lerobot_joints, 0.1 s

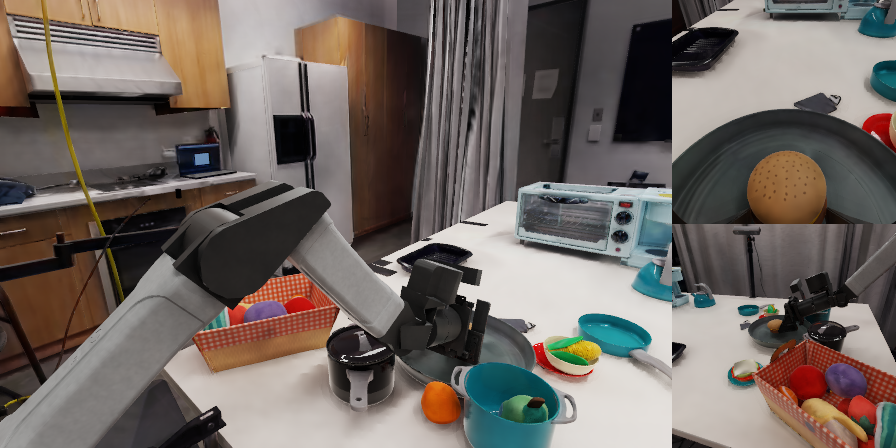R joints -4 141 91 27 -15 -6, 630 -7 35, 90 20 -39, 21 -98 0, 60. Camera 120 -319 423, 59 76 -26, 78 -62 -4
{"j1.pos": -4.3, "j2.pos": 141.4, "j3.pos": 90.6, "j4.pos": 27.3, "j5.pos": -15.4, "j6.pos": -6.3, "grip.pos": 81}

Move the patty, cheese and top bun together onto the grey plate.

{"j1.pos": -4.4, "j2.pos": 143.1, "j3.pos": 90.6, "j4.pos": 28.8, "j5.pos": -15.6, "j6.pos": -6.5, "grip.pos": 71}
